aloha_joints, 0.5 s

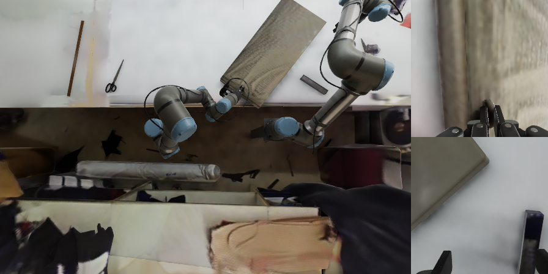R joints -113 -131 -64 -84 97 -38, 621 -774 116, -7 17 -98, 24 -95 -18, 87. L joints -147 -117 -127 14 101 -104, 265 -161 68, 53 -43 -74, 57 -46 68, 10. Camera -101 -12 1283, 4 8 -100, 0 -100 -8
[-2.567, -2.046, -2.208, 0.252, 1.758, -1.810, 0.11, -1.979, -2.292, -1.115, -1.467, 1.697, -0.668, 0.99]

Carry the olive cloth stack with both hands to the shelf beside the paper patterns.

[-2.477, -1.990, -2.295, 0.276, 1.654, -1.696, 0.00, -1.958, -2.326, -1.052, -1.560, 1.759, -0.702, 1.00]
